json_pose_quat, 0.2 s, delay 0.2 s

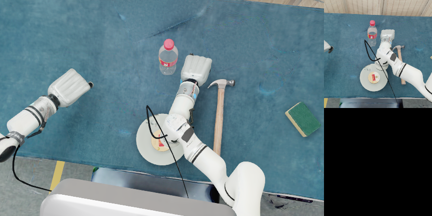R 535 -83 101, 0 29 -96, 100 -1 0, 84, tips -40 77 134, -53 150 138, -39 79 76, -54 83 61, -64 75 55. L 412 267 148, 2 3 -100, 77 -64 0, 42, tips -3 85 133, 13 123 148, 18 84 88, 28 75 78, 50 74 68. Camera 225 -26 1107, 18 2 -98, 13 -99 0
{"right": {"position": [0.535, -0.083, 0.101], "rotation": [0.102, -0.704, -0.696, -0.104], "gripper": 0.084, "thumb": [-0.040, 0.077, 0.134], "index": [-0.053, 0.150, 0.138], "middle": [-0.039, 0.079, 0.076], "ring": [-0.054, 0.083, 0.061], "little": [-0.064, 0.075, 0.055]}, "left": {"position": [0.412, 0.267, 0.148], "rotation": [0.008, -0.904, -0.426, -0.013], "gripper": 0.042, "thumb": [-0.003, 0.085, 0.133], "index": [0.013, 0.123, 0.148], "middle": [0.018, 0.084, 0.088], "ring": [0.028, 0.075, 0.078], "little": [0.050, 0.074, 0.068]}}

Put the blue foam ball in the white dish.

{"right": {"position": [0.535, -0.080, 0.056], "rotation": [0.102, -0.702, -0.696, -0.108], "gripper": 0.090, "thumb": [-0.040, 0.078, 0.134]}, "left": {"rotation": [0.008, -0.905, -0.426, -0.013], "gripper": 0.046, "thumb": [-0.003, 0.086, 0.132]}}
